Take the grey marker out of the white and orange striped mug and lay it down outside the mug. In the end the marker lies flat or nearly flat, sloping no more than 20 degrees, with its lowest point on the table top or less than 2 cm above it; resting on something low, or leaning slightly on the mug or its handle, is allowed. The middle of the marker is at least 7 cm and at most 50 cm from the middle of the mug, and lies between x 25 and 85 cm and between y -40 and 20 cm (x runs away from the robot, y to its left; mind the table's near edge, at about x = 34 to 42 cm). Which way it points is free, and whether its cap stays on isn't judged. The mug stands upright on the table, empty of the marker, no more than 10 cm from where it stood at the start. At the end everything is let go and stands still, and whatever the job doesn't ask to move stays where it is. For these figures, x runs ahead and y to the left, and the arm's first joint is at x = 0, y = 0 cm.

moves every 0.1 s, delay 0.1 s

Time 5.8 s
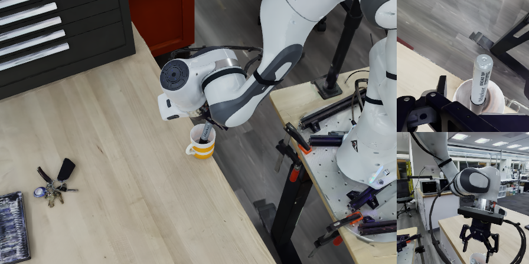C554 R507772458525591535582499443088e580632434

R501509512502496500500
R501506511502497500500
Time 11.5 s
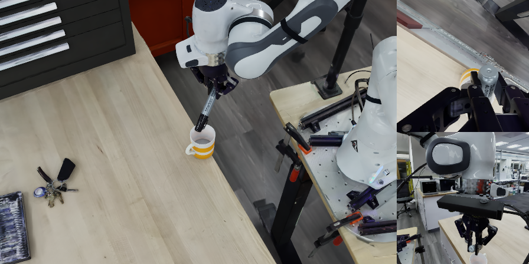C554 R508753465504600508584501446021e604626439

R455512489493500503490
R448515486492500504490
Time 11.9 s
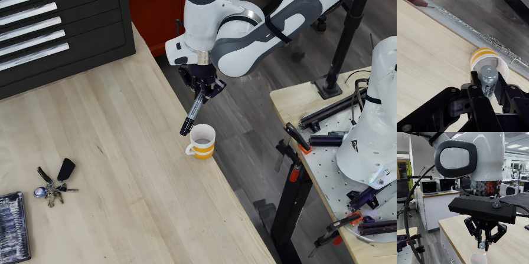C554 R497754461498600499584501445021e597627439

R454522489494499503490
R449524486492499504490
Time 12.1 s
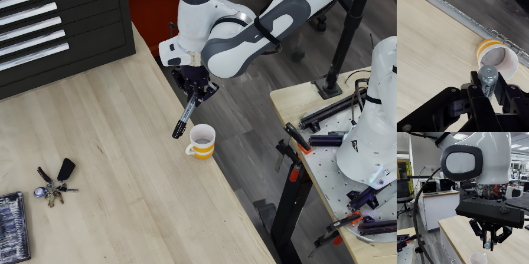C554 R493756460496600496584501445021e593628439

R458521490494499502490
R458525490494499502490
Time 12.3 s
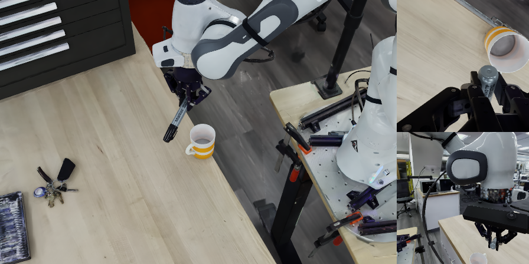C554 R487758457493599491584501445021e588629439

R457528490494499503490
R453532488492499504490
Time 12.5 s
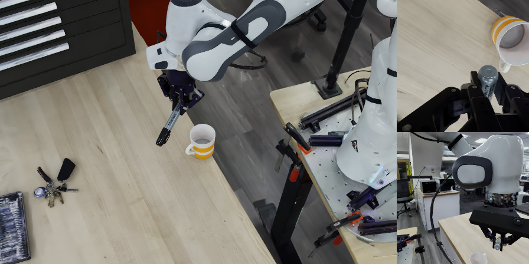C554 R482761455491599488584501446021e583631438

R462528492494499503490
R462532493494499503490
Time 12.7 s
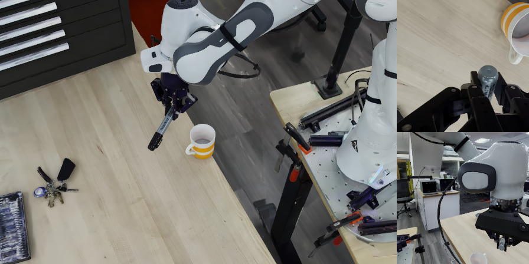C554 R477764453488598483584501446021e579633439

R461534493493499503490
R457538490491499504490
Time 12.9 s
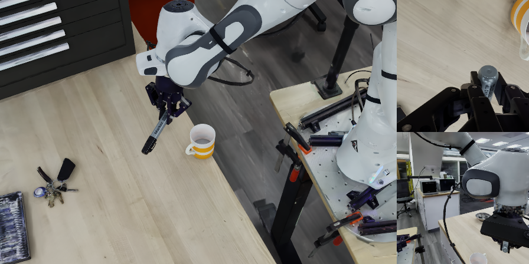C554 R473767452486597480584501446021e574635439

R464533493493499503490
R465537493493499503490
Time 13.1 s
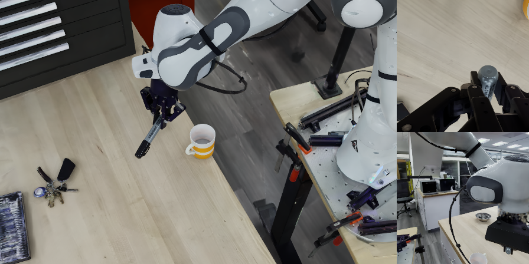C554 R469771451484596476584500446021e570638440

R465541492493499504490
R463544490491499505490
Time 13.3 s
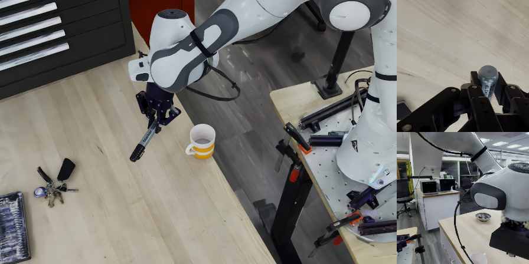C554 R465775450482594473584500446021e565641442

R469538492493499504490
R472539494494499503490
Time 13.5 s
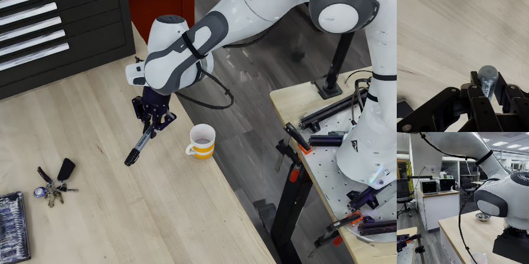C554 R462780449479593469584500446021e561645443

R476537494495500503490
R478535494495500503490
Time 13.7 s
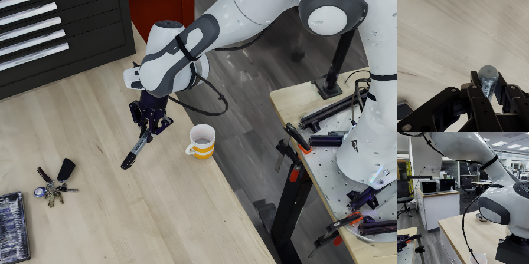C554 R459784448478592467584501445021e558648445

R481533494495499502490
R483529495496499501490
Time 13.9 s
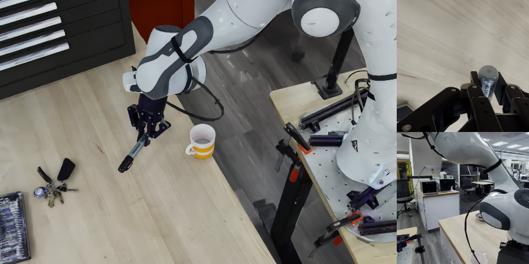C554 R458787448476591465584501445021e556650446

R484526495496499501490
R486523495
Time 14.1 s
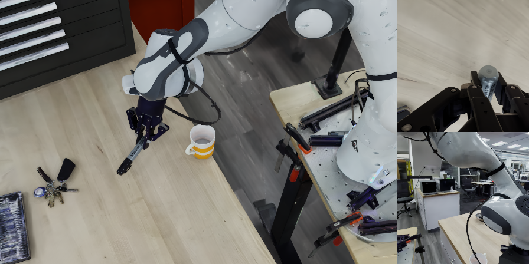C554 R457790448476590463584500445021e554653448

R488521495
R490521496
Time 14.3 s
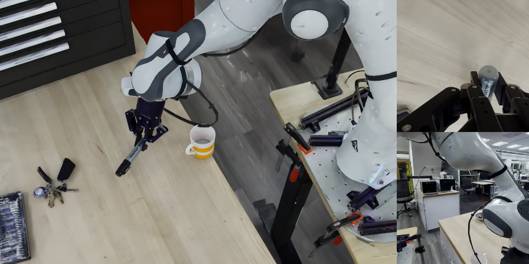C554 R456792447475589462584500445021e553654449

R491520496
R492520496
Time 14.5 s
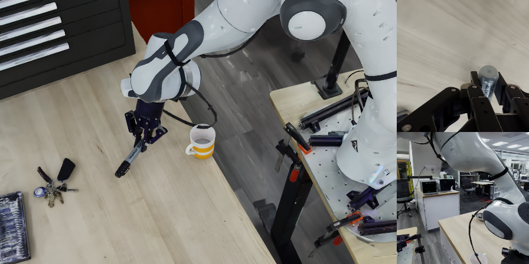C554 R455793447475589462584500445021e552655449

R492518496
R493515496
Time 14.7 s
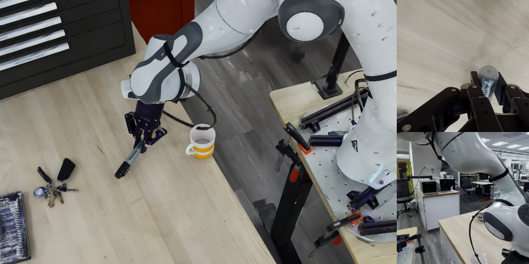C554 R455795447475589462584500445021e552656449

R493513497
R494511497
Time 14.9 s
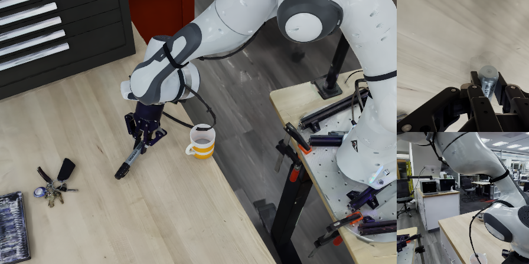C554 R455795447475589462584500445021e551656449

R494511497
R494511496
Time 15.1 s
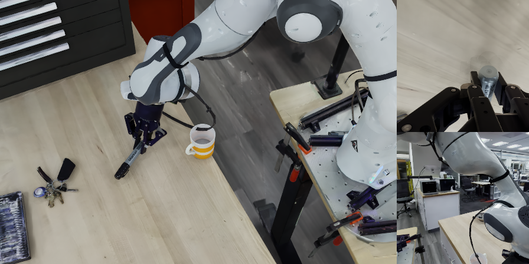C554 R455795447475589462584500445021e551657449

R495510496
R496508498
